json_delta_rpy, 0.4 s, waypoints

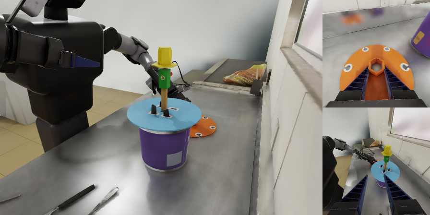R 313 -157 339, 24 93 -26, 97 -25 0, 50. L 438 258 19, 80 -36 -47, -41 -91 0, 45. Camera 666 -477 424, -42 81 -41, 89 46 0

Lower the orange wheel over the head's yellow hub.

{"right": {"position": {"x": -0.2, "y": 0.0, "z": -0.2}, "grip": 0.49}, "left": {"position": {"x": 0.4, "y": 0.2, "z": 88.1}, "rotation": {"roll": -0.1, "pitch": 0.1, "yaw": 0.1}, "grip": 0.00}}
